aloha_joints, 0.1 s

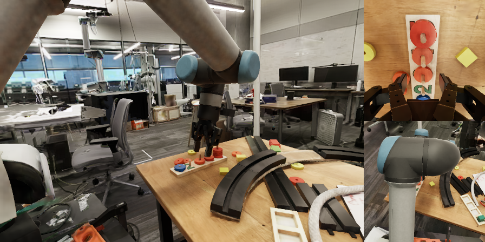R joints -172 -57 87 -106 -87 13, 582 236 57, -25 2 -97, -9 -100 0, 54. Camera 162 -228 302, 58 79 -22, 80 -60 -5
[-2.994, -0.987, 1.511, -1.849, -1.512, 0.227, 0.63]

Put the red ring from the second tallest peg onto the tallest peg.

[-2.985, -1.015, 1.593, -2.072, -1.553, 0.234, 0.63]
